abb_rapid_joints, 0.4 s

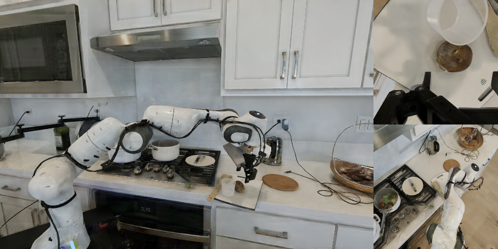R joints -23 50 -5 -50 24 100 -15, 740 -262 103, 15 31 -94, 27 90 34, 74. Camera 54 -817 515, 54 83 -18, 84 -55 -1
MoveAbsJ [-23.3,50.3,-5.0,-50.1,23.6,100.3,-14.6], vmax, fine, tool0;
g_MoveTo 74.1;

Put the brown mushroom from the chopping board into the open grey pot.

MoveAbsJ [-21.9,52.5,-5.1,-52.0,23.6,103.0,-13.2], vmax, fine, tool0;
g_MoveTo 74.5;
